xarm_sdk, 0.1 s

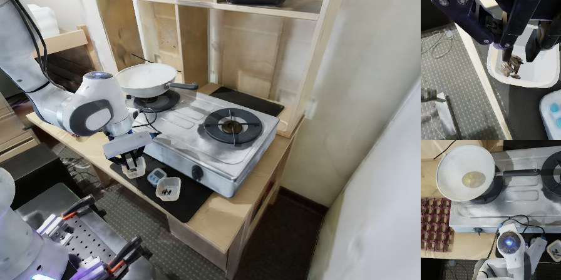R 359 79 51, 0 1 -100, 91 -41 0, 23. Camera 101 -466 624, 61 44 -65, 58 -81 -1
arm.set_servo_cartesian([359.5, 79.2, 50.7, -179.8, -0.4, 65.8])
arm.set_gripper_position(222)

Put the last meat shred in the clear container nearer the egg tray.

arm.set_servo_cartesian([363.9, 77.8, 74.7, -180.0, 0.0, 65.9])
arm.set_gripper_position(224)
